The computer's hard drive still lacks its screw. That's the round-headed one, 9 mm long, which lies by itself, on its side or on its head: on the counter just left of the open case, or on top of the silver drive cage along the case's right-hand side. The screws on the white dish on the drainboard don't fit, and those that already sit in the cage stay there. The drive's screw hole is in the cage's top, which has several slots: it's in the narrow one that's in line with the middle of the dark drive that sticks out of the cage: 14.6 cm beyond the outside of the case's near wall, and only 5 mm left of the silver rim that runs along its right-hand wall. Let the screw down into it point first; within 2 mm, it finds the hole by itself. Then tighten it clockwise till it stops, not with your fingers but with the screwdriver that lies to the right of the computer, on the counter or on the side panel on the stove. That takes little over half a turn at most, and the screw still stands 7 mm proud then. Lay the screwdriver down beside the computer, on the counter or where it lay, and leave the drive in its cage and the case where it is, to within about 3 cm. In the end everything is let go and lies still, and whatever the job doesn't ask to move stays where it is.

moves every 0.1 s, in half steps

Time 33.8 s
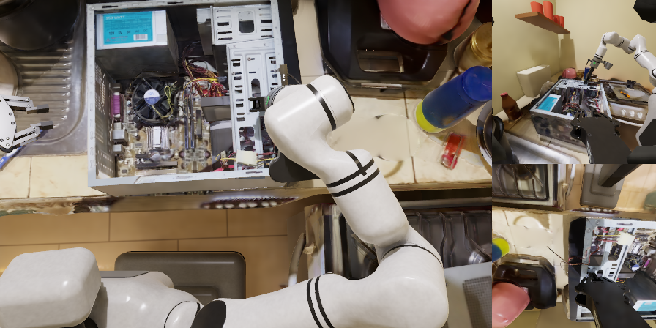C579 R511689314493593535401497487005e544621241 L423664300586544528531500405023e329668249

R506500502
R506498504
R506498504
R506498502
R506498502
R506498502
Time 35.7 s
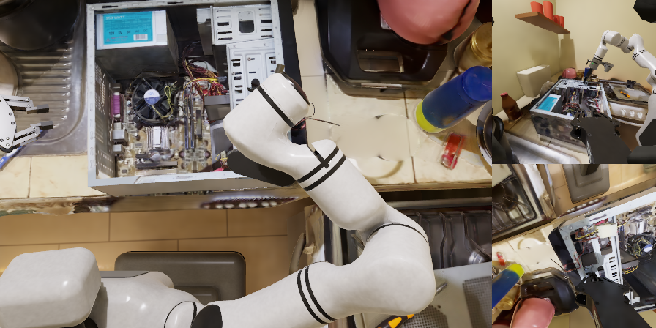C579 R512690315508593536404498526005e541620247 L423664300586544528531500405023e329668249

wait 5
R498504500
R498504500
hold
hold
hold
hold
R498502500500516500495
R498502500500532500495
R496502500500534500495
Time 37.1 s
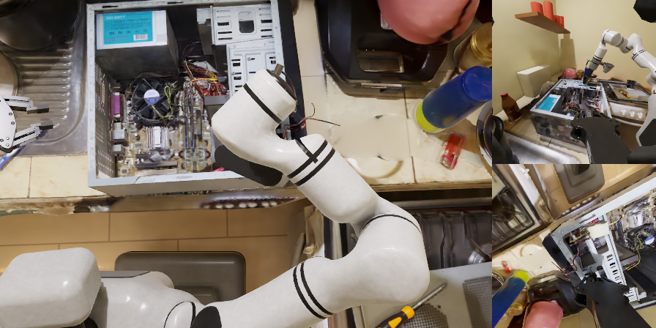C579 R512690315513593534409497542005e539620250 L423664300586544528531500405024e329668249

R496502500500534500495
R496502500498534500495
R494502500498534500495
R494506500500518498495
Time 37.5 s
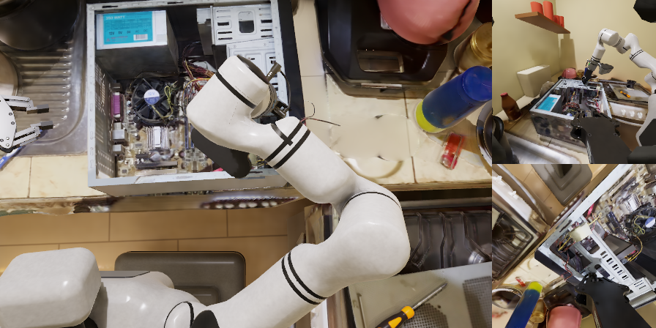C579 R512690315521593530422497563005e534620256 L423664300586544528531500405024e329668249

R494508498
R496508498
R496506498
R496504498
R496502498
R496502498
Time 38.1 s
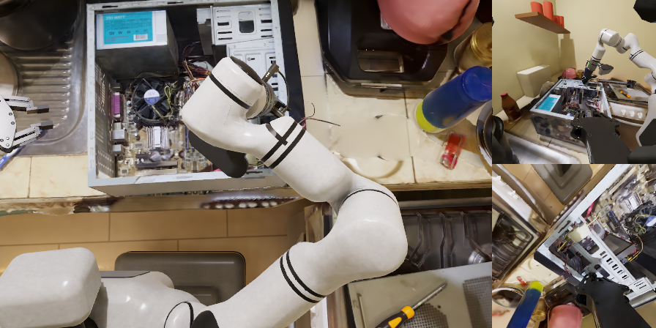C579 R512690315522593530423498563005e534620257 L423664300586544528531500405024e329668249

R496502498
R496504498
R496506498
R496506498
R496504498
R496502498
R496502498
R494502498
R492502498
R492502498498500502514
R494500498498500502506
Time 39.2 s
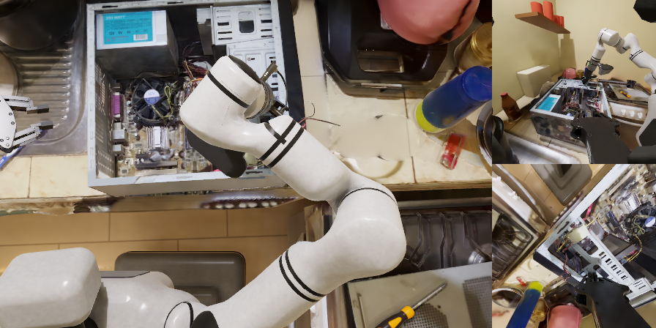C579 R511690316522593530423497563010e533620257 L423664300586544528531500405024e329668249

R496500496
R500504494
R500496494
R498490494
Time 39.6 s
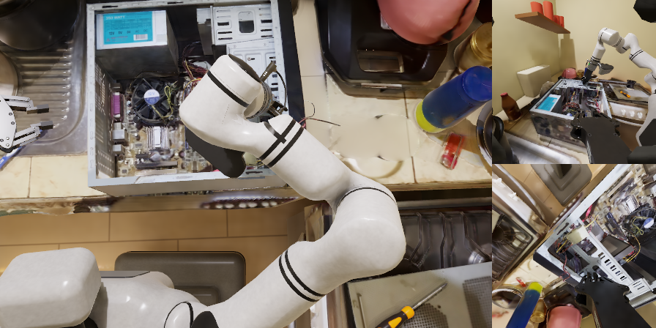C579 R511689315521593529423498563011e533620257 L423664300586544528531500405024e329668249

R498480494500506500500
R498472494500512500500
R494474496500520500519
R492478500498528500519
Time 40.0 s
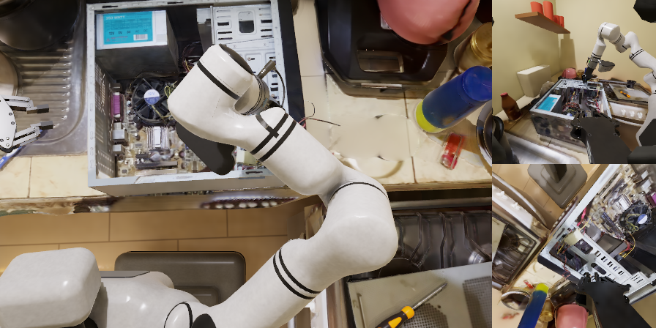C579 R510685314524594526431498572023e529618259 L423664300586544528531500405024e329668249

R490480502498530498512
R488480502498530498500
R488482502498528500500
R490482502500528500500
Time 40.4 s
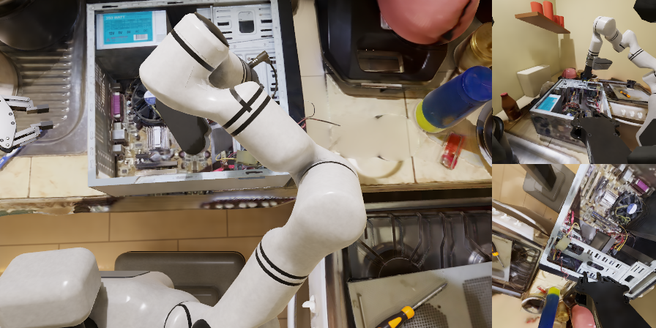C579 R508681314529594518448499586029e521618265 L423664300586544528531500405024e329668249

R490480502498530498500
R490480502498530498500
R492488500500516500500
R496496500
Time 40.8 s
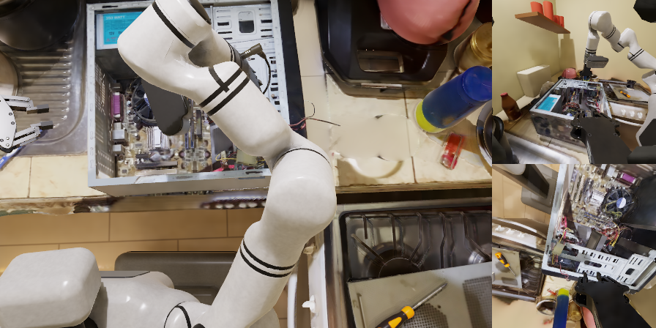C579 R507679314532594513462500593029e515617268 L423664300586544528531500405024e329668249

hold
hold
R518490501501516518515
R534480499505532536515
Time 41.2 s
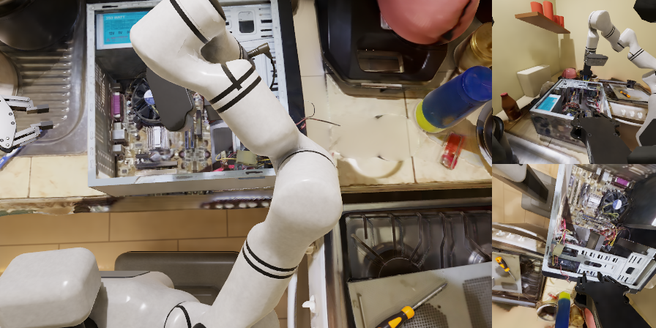C579 R508678314525596511468497595038e518617266 L423664300586544528531500405024e329668249

R558474490504544552509
R569476478504548562500
R579482460502550568500
R580488444502546570500
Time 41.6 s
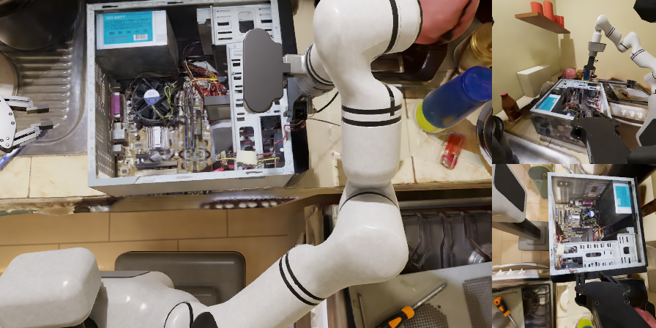C579 R519674308482598511502489599043e535619253 L423664300586544528531500405024e329668249

R580496434504542564500
R578502428504538558500
R574508422505534550500
R570512420505534544500
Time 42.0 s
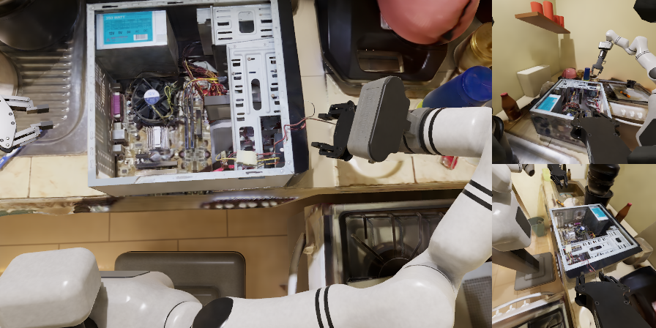C579 R532673294447582523528491596043e548623234 L423664300586544528531500405024e329668249

R566516418507534536500
R564522416507532532500
R563524410505534524500
R559528408503534518500
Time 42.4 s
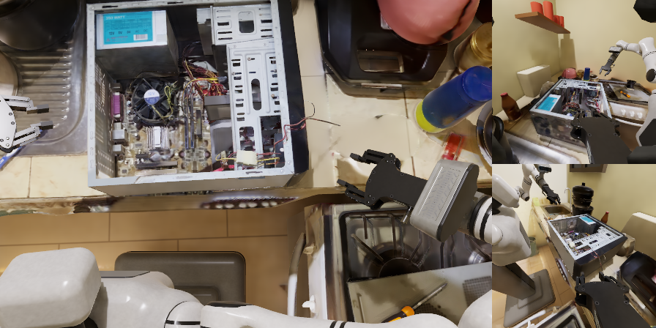C579 R543677278438567541548491587043e550623217 L423664300586544528531500405024e329668249

R555528410500534510500
R553530411500536506500
R551532411498538500500
R551534407494540496500
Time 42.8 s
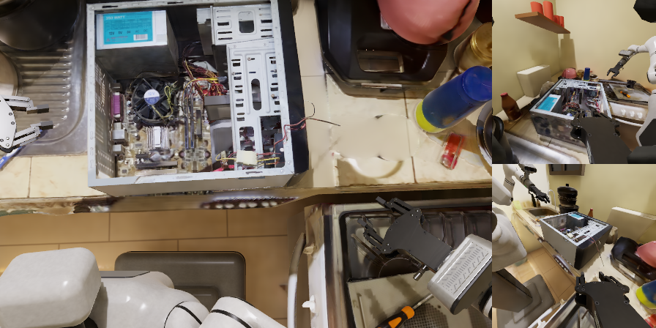C579 R553682261448565556568491573043e546619205 L423664300586544528531500405024e329668249

R549534407490542494500
R549536409490542492500
R547540409488544490500
R545540409486548492500
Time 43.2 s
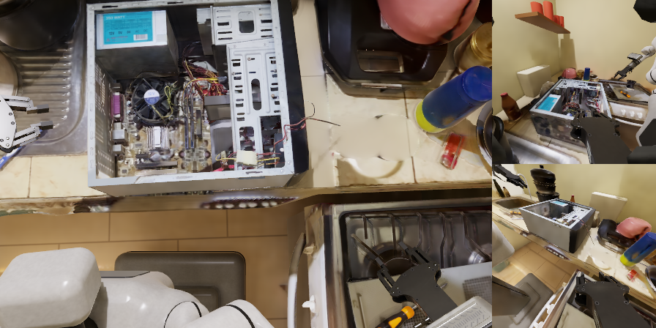C579 R563689243471571564586490551043e540613199 L423664300586544528531500405024e329668249

R545544407484552496500
R545548409484554496500
R541552413484560500500
R538556415484566504500e471484481
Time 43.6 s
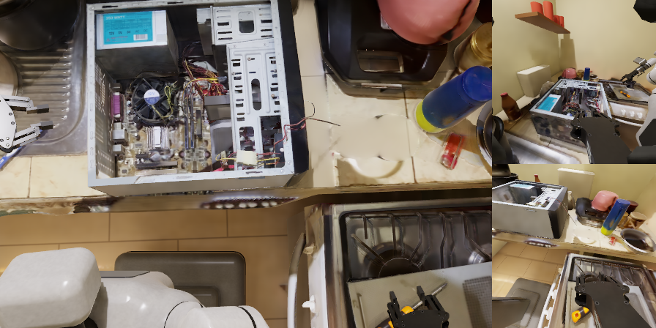C579 R572700226498578562599492513043e534608197 L423664300586544528531500405024e329668249

R536566421486576508500e472482489
R534572427486584510500
R526574441488588512500
R519574455490588512500
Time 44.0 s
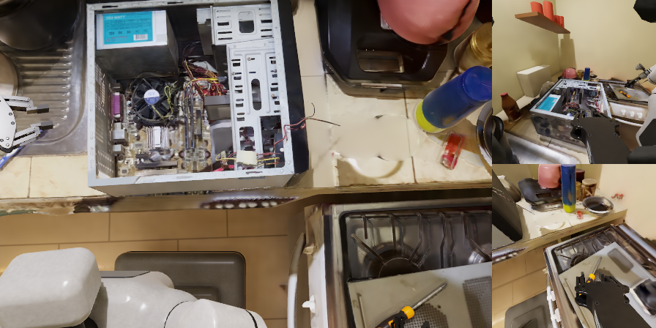C579 R579714213527584548589497454043e531605197 L423664300586544528531500405024e329668249

R509568470496580510500
R503558482498572506500e484494488
R500544490500556504500e479496471
R496532488502544502500
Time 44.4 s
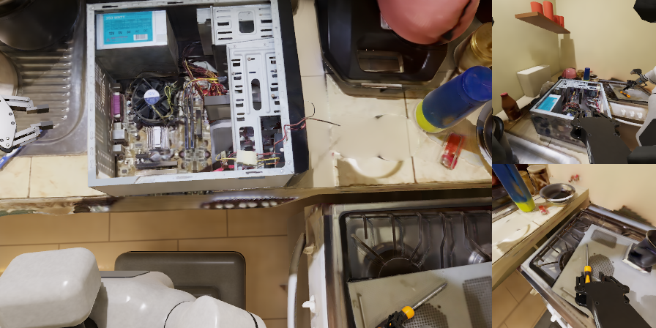C579 R581725209543585530559499419043e529604196 L423664300586544528531500405024e329668249

R498516494502524502500
R496504504502508502500
hold
hold
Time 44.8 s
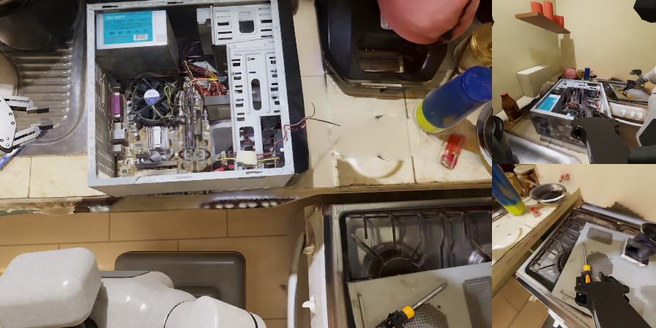C579 R581726209544585528553500415043e527605193 L423664300586544528531500405024e329668249

hold
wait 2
R506522506
R512538510500496502500
R512528516
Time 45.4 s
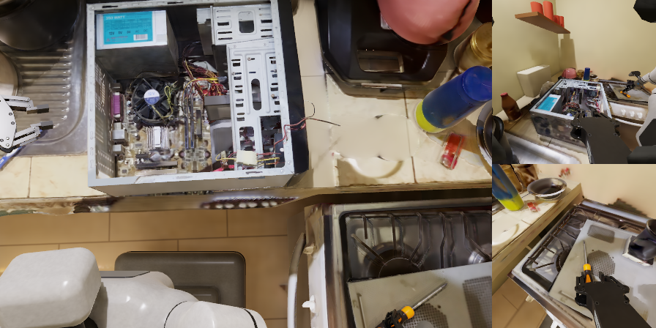C579 R582730210543586527554499416043e529608190 L423664300586544528531500405024e329668249

R514522516502498500492
R512524510502498500493
R510522508502500500495
R508516508
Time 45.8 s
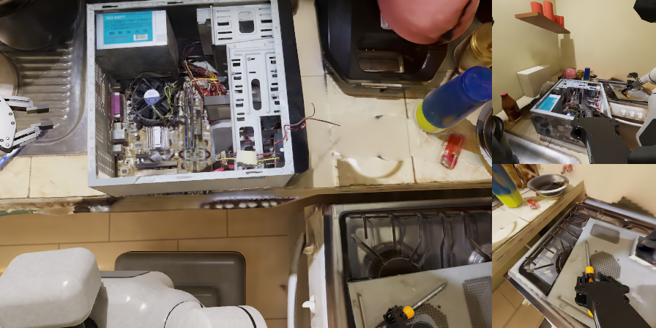C579 R584735212542586528556499417037e531613185 L423664300586544528531500405024e329668249

R506514506
R504512504
R504512502
R502506500
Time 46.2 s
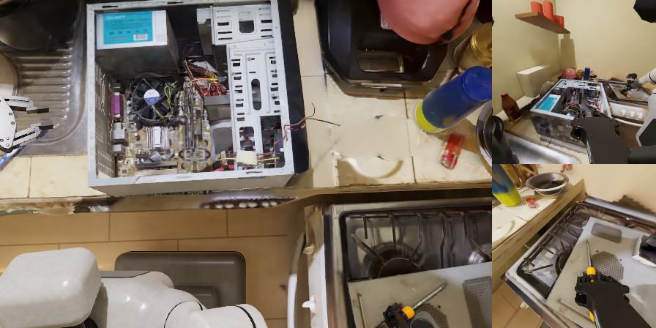C579 R584737212543586528556500417036e531615183 L423664300586544528531500405024e329668249

R502506500
R504510502
R504512502
R502506502502500500464
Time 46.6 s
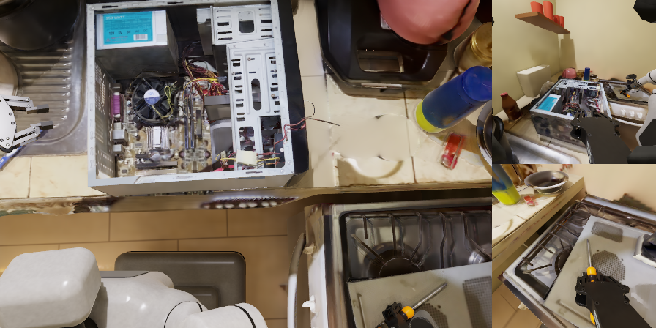C579 R584739212542586528556500417030e532617182 L423664300586544528531500405024e329668249

R502502502502500500464
R502500500500500500476
R502500498500500500476
R502500500500500500476
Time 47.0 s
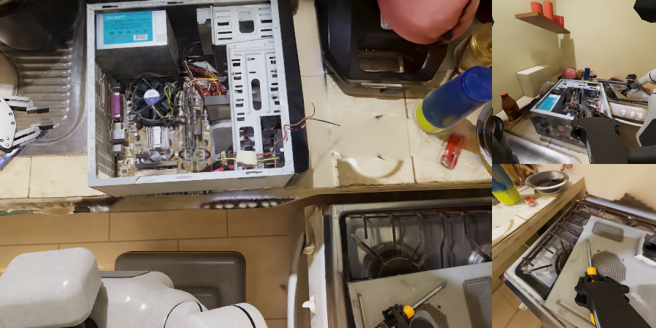C579 R584739213542586529556500417024e532617182 L423664300586544528531500405024e329668249

hold
hold
hold
hold
R498480504504498494490
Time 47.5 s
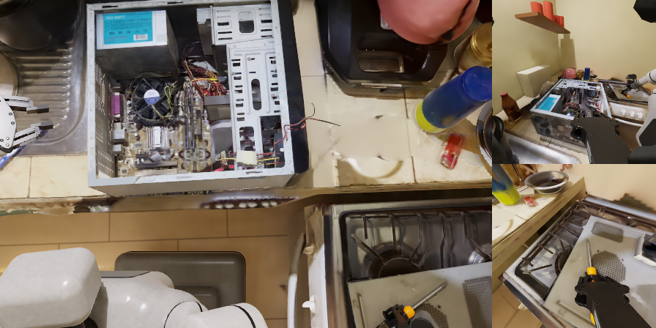C579 R585738213543586529556500417024e531617182 L423664300586544528531500405024e329668249

R498460508508496490490
R492438516514488488490
R485426524516480486490
R479420533514464486490
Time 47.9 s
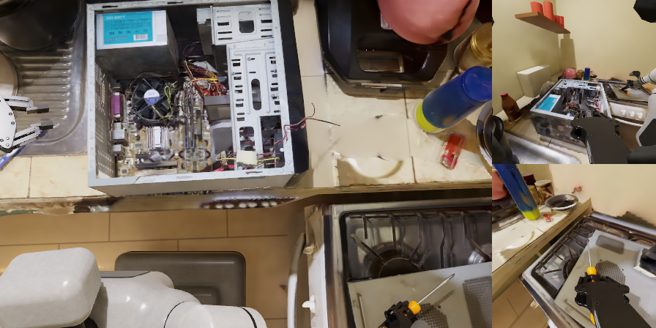C579 R583725218546578543565504424024e526611183 L423664300586544528531500405024e329668249

R475418543514456486490
R471418549512444484490
R468418553512438484490
R466420557513432482490
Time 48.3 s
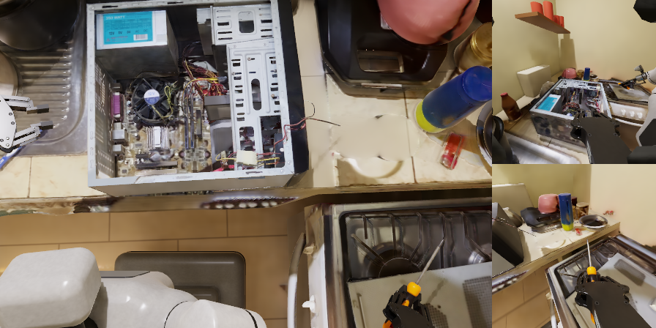C579 R577708229531568567590501457024e526608186 L423664300586544528531500405024e329668249

R464422563515430478490
R462422571519428475490e509526474
R462420573521426471490e513534472
R460420573525428467490
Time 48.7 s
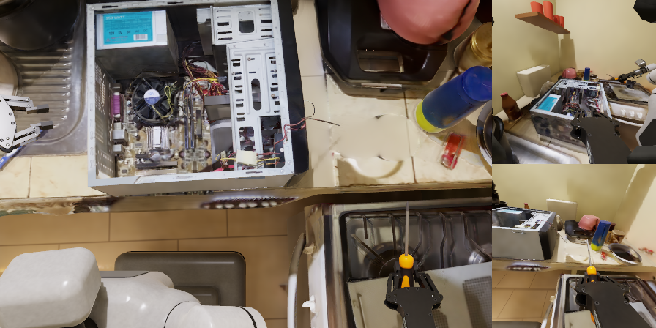C579 R569692243503555583598484508024e528613183 L423664300586544528531500405024e329668249

R458420577527430465490
R454420583531432463490
R452422585533434461490
R449422587537436459490
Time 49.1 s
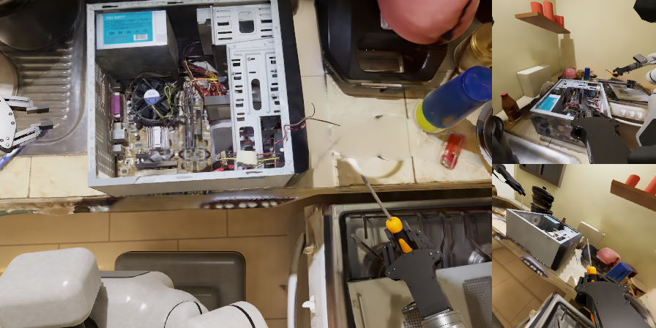C579 R560676259474539588576452544024e536620183 L423664300586544528531500405024e329668249

R449422591541438457490
R445422594547440455490e551556523
R443422596551444455490e553560536
R441424598555448454490
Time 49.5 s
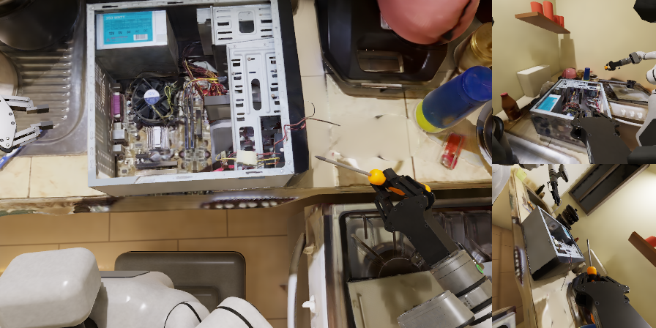C579 R550661278449524583534417545024e546630190 L423664300586544528531500405024e329668249

R439424602559450450490
R435430606560454444490
R433434608558458442490
R431446614552460433490
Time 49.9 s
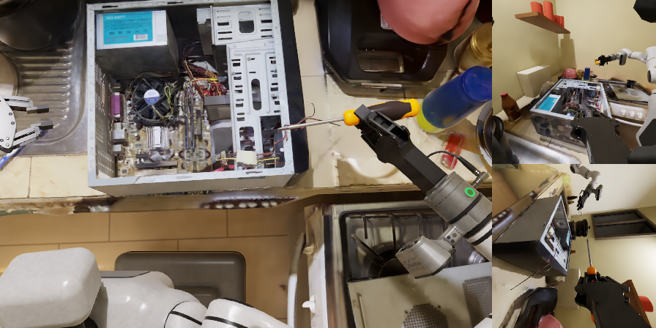C579 R538649300433518572484402510024e554636207 L423664300586544528531500405024e329668249

R429454620550462425490
R433482610542464421490e499488620
R437508598534468421490e487482604
R454536567522476429490
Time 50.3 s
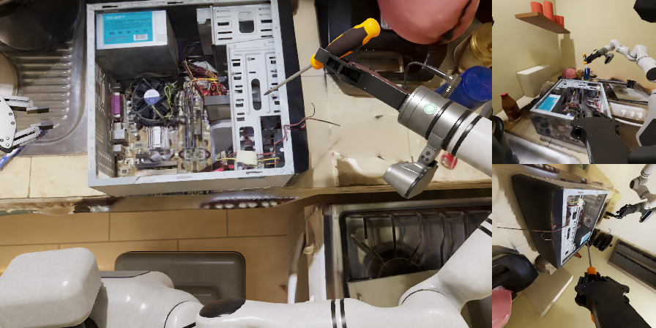C579 R527650321433539563436427476024e554634228 L423664300586544528531500405024e329668249

R469546541516482436490
R485548520507488448490
R494538510503492460490
R498518502503496480490
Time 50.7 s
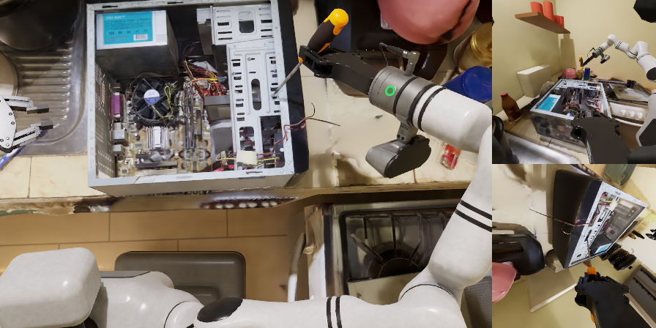C579 R524659325443556560418453467024e552629230 L423664300586544528531500405024e329668249

R498504500
hold
hold
hold
R498504500
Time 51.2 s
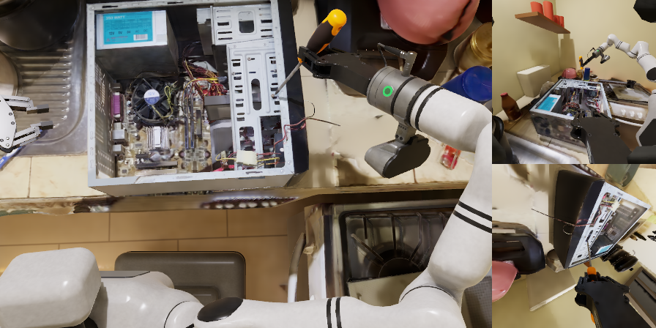C579 R524659325444557560418454467024e552629229 L423664300586544528531500405024e329668249

R496508502
R496508502
R496506502
R496506502
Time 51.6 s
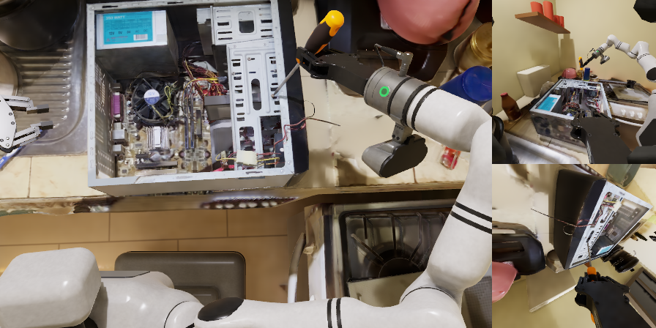C579 R523660325444557560417454467024e552629229 L423664300586544528531500405024e329668249

R496504500
hold
hold
hold
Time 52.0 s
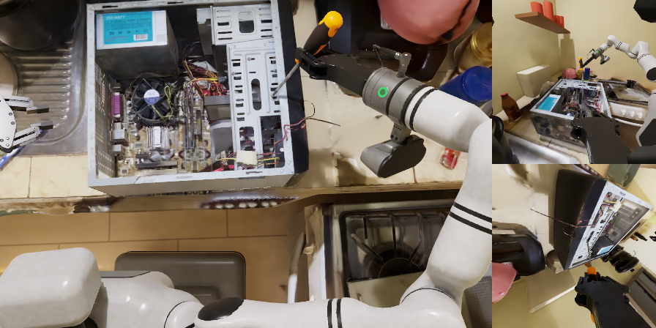C579 R523661325444557560418454467024e553629229 L423664300586544528531500405024e329668249

hold
R500500500
R502504500
R502506500
R502508500
R500510500
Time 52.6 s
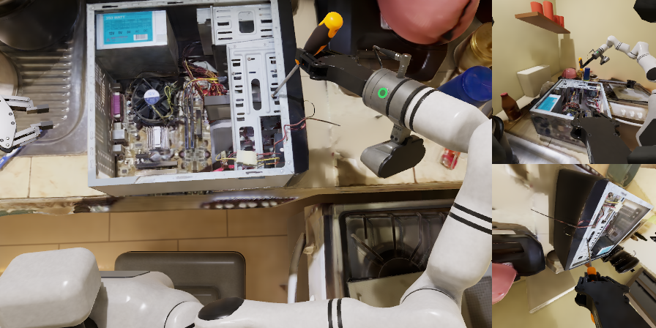C579 R523662325444557560418454466024e553630228 L423664300586544528531500405024e329668249

R500510500
R500510500
R502510498
R502510496
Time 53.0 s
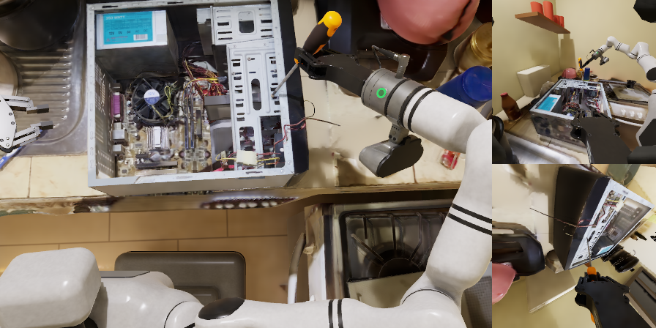C579 R523662326444556561418454466024e553630228 L423664300586544528531500405024e329668249

R502510496
R502510496
R502510496
R502510496
R502508496
R502508496
R502508496
R502508496
R502506496
R502506496
R502506496
R502506496
R502506496
R502506496
R504506494
R504506494
R504504494
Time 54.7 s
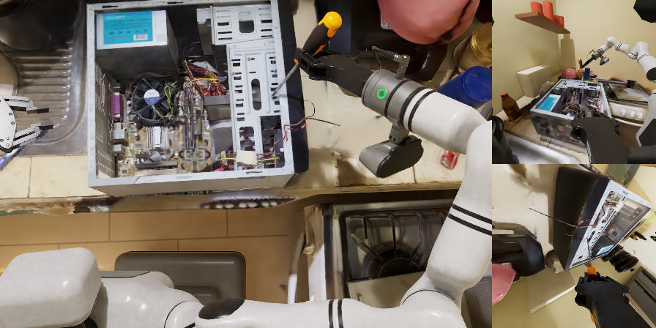C579 R523662326444556561418454466025e553630228 L423664300586544528531500405024e329668249

R504504494
R504500496
R504500496
R504500496
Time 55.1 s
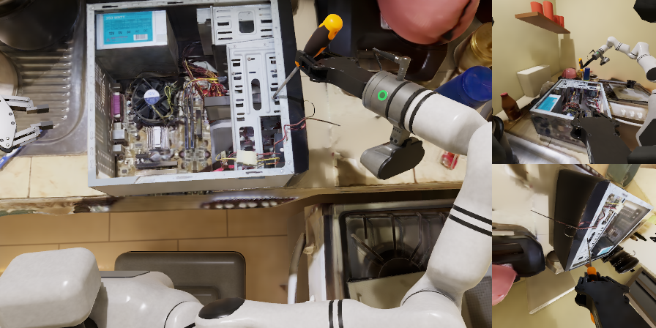C579 R523663325444556560418454466025e553630228 L423664300586544528531500405024e329668249

hold
hold
R502502500
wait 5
R500502498498502498490
R500502498500504496490
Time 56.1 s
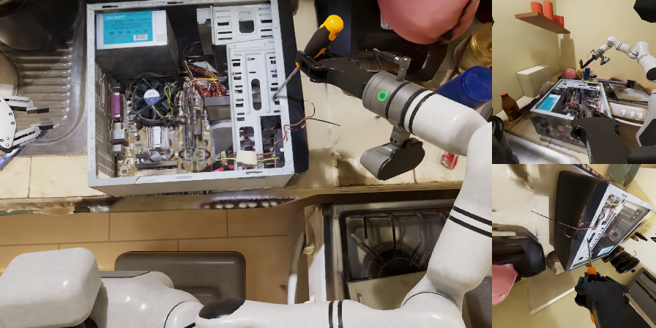C579 R523663325445557561417455467025e553629227 L423664300586544528531500405024e329668249

R498500496500506492490
R498502496500510492490
R496502494500510490490
R496504494498512492490
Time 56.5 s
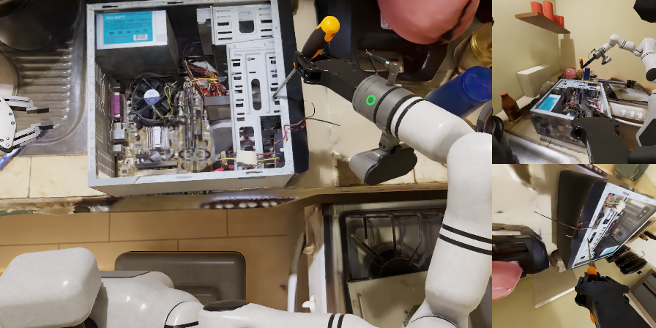C579 R522662324452559565413460472025e551624221 L423664300586544528531500405024e329668249

R496504492498512492490
R496506492498512492490
R498506492498512492490
R498508492498510492490
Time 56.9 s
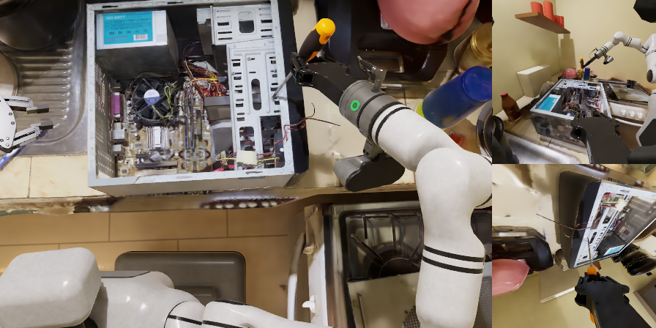C579 R521661323461562568408466479025e548619215 L423664300586544528531500405024e329668249

R496510492500512492490
R496510490500512492490
R496510488500512492490
R494510488498514490490
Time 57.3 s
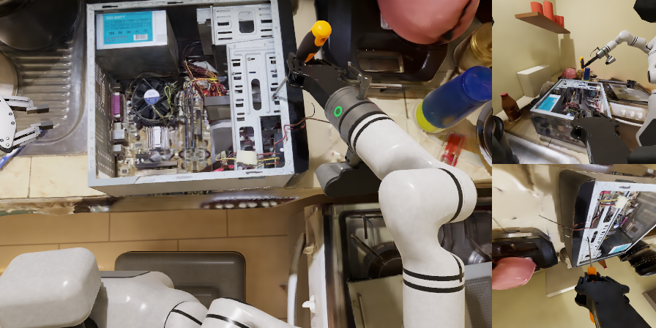C579 R521661323472562573405472487025e548619211 L423664300586544528531500405024e329668249

R492510486498514490490
R492510486500514490490
R492512486500514490490
R492512486498512490490
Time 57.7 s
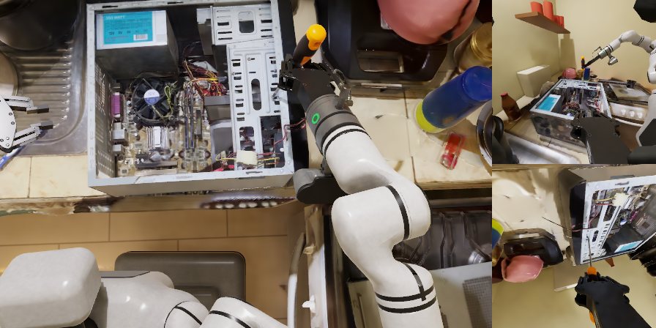C579 R520660322485562577402479498025e547619208 L423664300586544528531500405024e329668249

R490512486498512492490
R490512486498512492490
R490514486498512492490
R490514486496514492490
